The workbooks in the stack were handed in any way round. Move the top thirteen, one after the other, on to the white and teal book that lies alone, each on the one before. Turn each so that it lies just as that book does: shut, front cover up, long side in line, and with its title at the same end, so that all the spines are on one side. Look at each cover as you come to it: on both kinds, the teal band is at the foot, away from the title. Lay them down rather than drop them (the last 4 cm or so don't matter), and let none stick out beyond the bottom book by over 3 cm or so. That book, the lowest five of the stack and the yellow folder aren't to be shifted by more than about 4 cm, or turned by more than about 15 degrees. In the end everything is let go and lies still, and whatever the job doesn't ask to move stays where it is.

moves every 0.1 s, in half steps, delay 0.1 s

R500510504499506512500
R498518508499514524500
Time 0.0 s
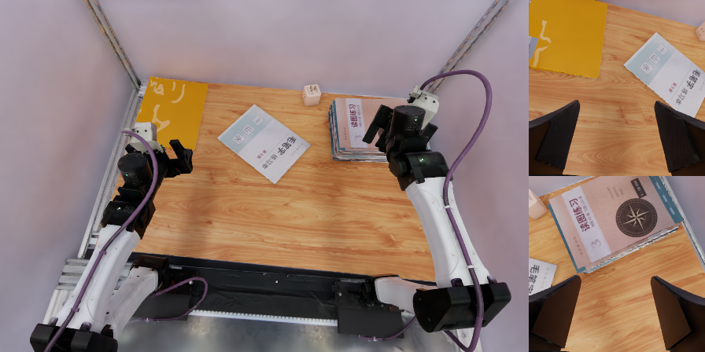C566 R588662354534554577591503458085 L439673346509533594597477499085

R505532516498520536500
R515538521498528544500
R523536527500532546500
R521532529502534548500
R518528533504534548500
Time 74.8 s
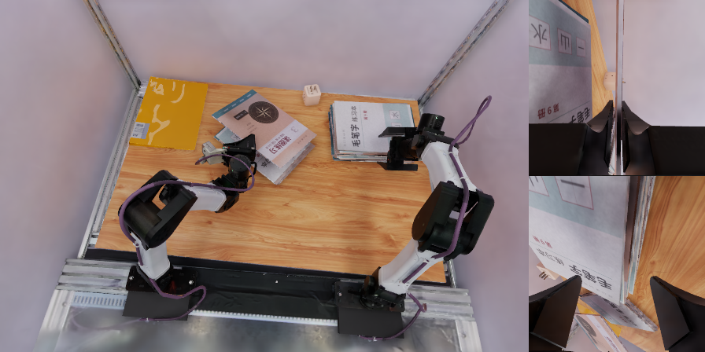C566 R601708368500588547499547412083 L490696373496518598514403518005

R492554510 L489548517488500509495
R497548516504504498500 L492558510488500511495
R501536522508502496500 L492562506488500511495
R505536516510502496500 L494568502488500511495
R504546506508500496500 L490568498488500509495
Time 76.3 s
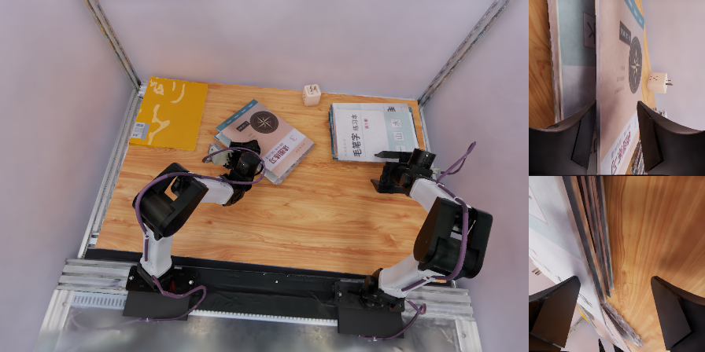C566 R600719356503579561497561421085 L489714373491537592531413538043

R491476428468496503500 L441518443486500511500
R496452448474496501500 L444516446488500511500
R501444478496496498494 L441494443496500502500
R509438512520498495494 L439474439504500496500
R511444526530498495500 L445474444506500496500
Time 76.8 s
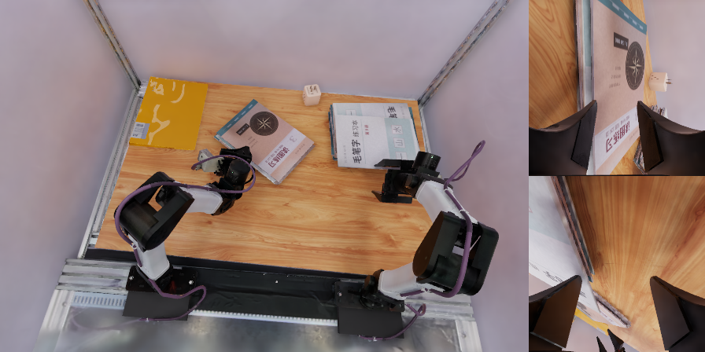C566 R598715346500587550496550413079 L482710364492536593530412537043

R514460543542498494494 L474488465500508492500
R515474557550498496494 L503510484493518488500
R513478573560498495490 L520530495485526489505
R516470589568498495493 L528534503481530485505
R518466599574498495490 L541532512481532485507
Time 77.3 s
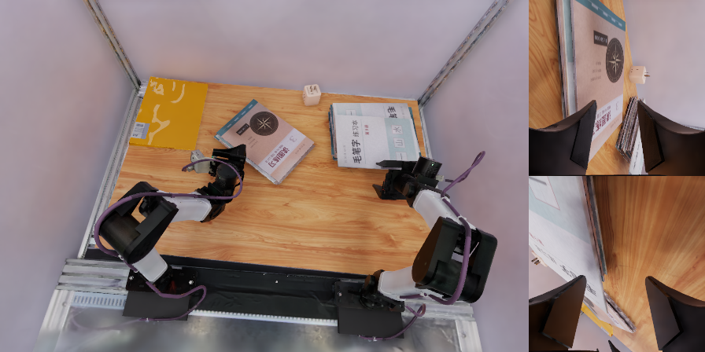C566 R599716351502575566497566425068 L483703363503532595522407530048

R519460603576498495494 L555526522481534483500
R516452581576498495460 L565518525483534481505
R513442559576498493460 L567516525483536481500
R512438534566498493460 L563514523481536481505
R511452512550500494472 L559516521479536483500
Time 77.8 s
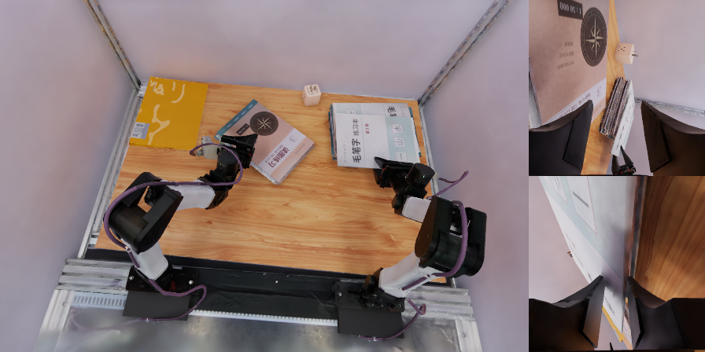C566 R600715362503547588497588453022 L495698372524530592514405527054

R508454506534500494478 L553516518479536483506
R508458504522500497482 L551518512479538485500
R508458504510500500486 L542520508479540487506
R506456500502500500488 L538520506479540487500
R506440506500500500489 L532514503479540487505
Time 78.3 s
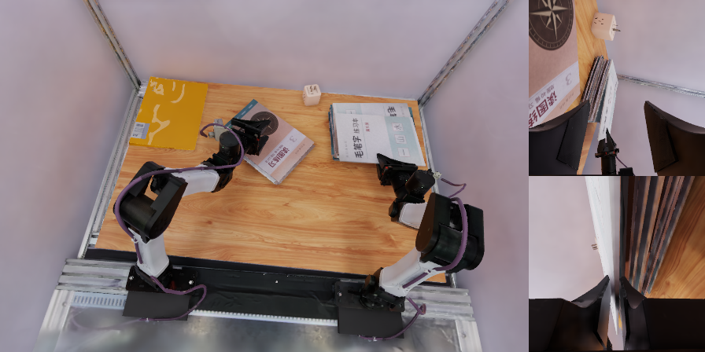C566 R600707364503532595499595468009 L504692380545525586506403525062

R508434510496502500491 L530512499479540487500
R484448503492488504494 L524512493479542487505
R458456492490474508495 L520512491479542487500
R431450487496464510500 L510516490479542489506
R409444484501456512500 L505518486481540489500
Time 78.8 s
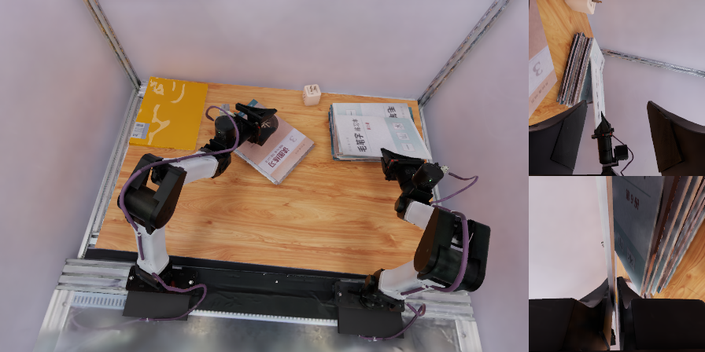C566 R599698363500534594499594466005 L509685384564518574500403524068

R411448486503458512496 L503524482482534493500
R401444486505454514496 L499522478482534493500
R393436487507450514496 L495516478484536493500
R405434490509456514496 L493514482484532493500
R401428488511454514496 L485514483486532493506
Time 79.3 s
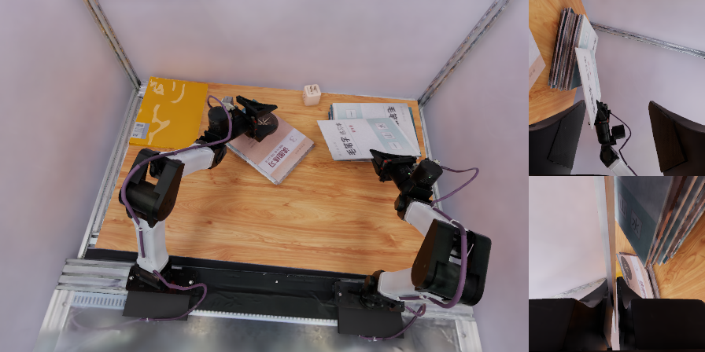C566 R585695360480537591500593463005 L509681384577513562497403524071

R399422487513452515496 L483516479486534493506
R413422490515458513496 L485518479486532495505
R407414488517454513496 L479516479488532495500
R405408488519454513496 L477512477488534495500
R415408490521458511496 L479514477488532495500
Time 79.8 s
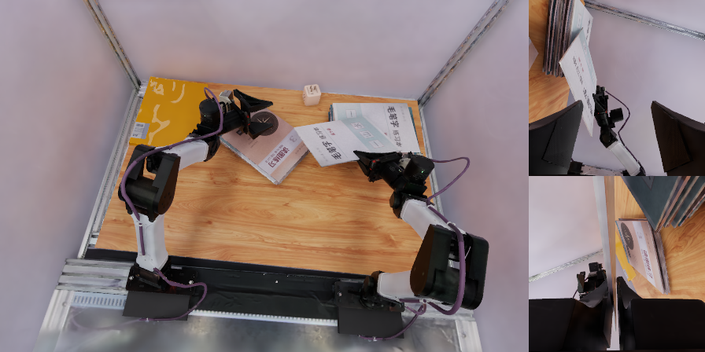C566 R571692357460536584500592460005 L506679383586509550496403525077

R409402488523456511496 L475516477488532495500
R409396486525456513496 L475520475488534495500
R422394492527460511496 L477520475488532495500
R421392490529458511496 L477522477488532497500
R432392491531460511496 L479522477486530497500
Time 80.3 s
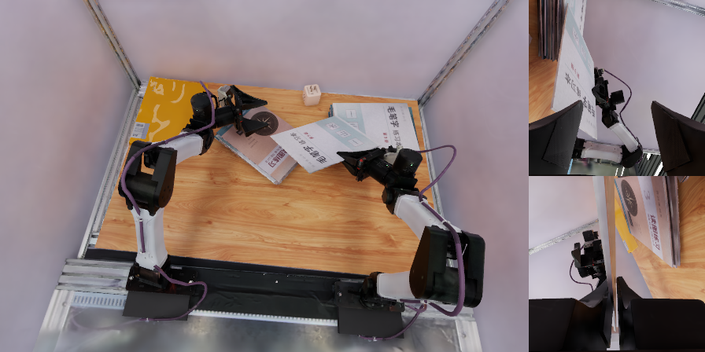C566 R558688354443534575501591459005 L503677382592505538496403524077

R436396493530462509496 L481520479486528497500
R442404493530466509496 L481522481486524499500
R450414494528468509496 L481524483486522499500
R458422496526468509496 L483524487486522501500
R462424500526470509496 L483524489486520501500
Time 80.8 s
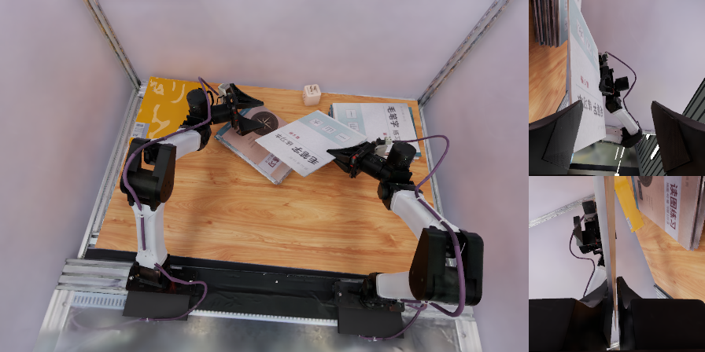C566 R549682352431529566502592462005 L501676381596502527496403523077

R466426502526472507496 L484526491486518501500
R466430500526472507496 L484528491484516501500
R466430500526472507496 L484528493484516501500
R468432501524472507496 L484528495484516501500
R472434501524476507496 L484526495484514501500
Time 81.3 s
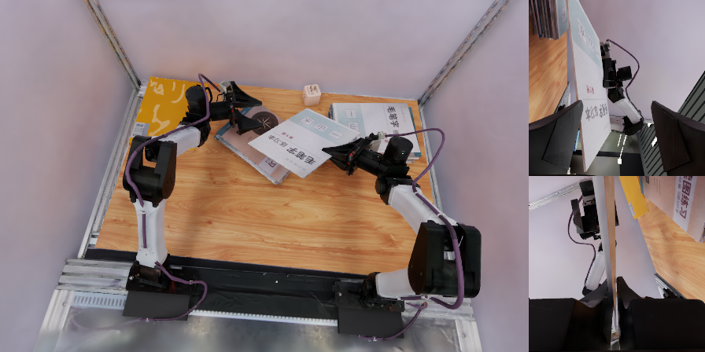C566 R544679353424526559503593463005 L500676381598500518496402521077

R478438499524480505496 L486526493484510503500
R484442499524484505496 L488526493482508503500
R486442501524486505496 L488526493482506503500
R486442501524486503496 L488524495482504503500
R488444501524486503496 L490526496482504503500
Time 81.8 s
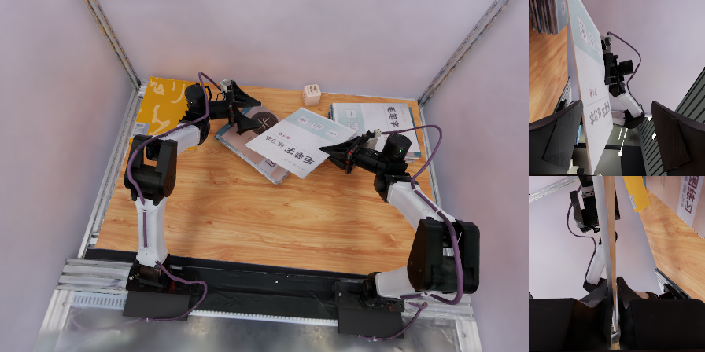C566 R543678352421524557502593463005 L499676381599500515497402521077

R488446501524488503496 L492524498484502503500
R492460500520490501496 L498520498486502503500
R496478498512496501496 L500512498492500502500
R500490500 L502506498
L502502498
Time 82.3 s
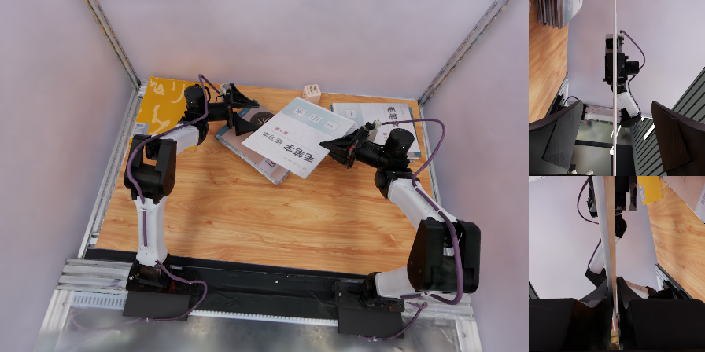C566 R541671353417517554503597474005 L498679381599502514498404529077

hold
R502504502
R502504502
R502504502
R502504502
R502504502
R502504502 L500496500
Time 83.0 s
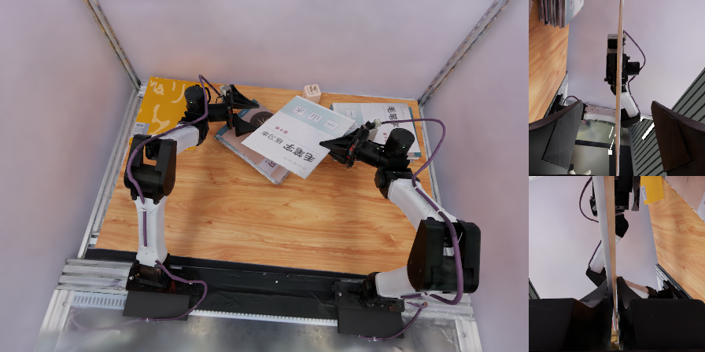C566 R541671353417516554502597474005 L497680380599503514499404530077

R502504502 L500494500
R502504500 L500494500
R500504500 L500494500
L500494500
R500504498 L500492500
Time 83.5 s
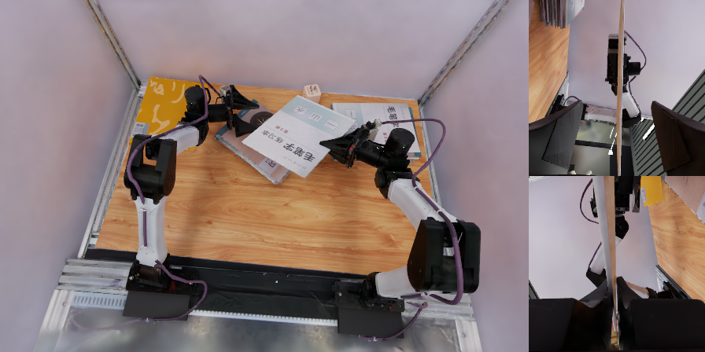C566 R542671353418517555503597474005 L497680380599503514499404529077

R500504498 L500492500
R500504496 L500492500
R500502496 L500492500
R500504496 L525488483500504498500
L551482468500508496500
L551482468498508496500
L568474457498508496500
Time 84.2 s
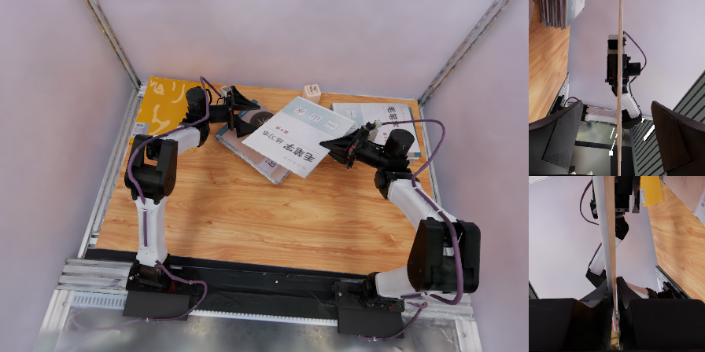C566 R542672353418517555502596473005 L501681378599503512499404529077

L572468455
L551470468
L539470478500498496488
L525476487500498496488
L516484493498498498460
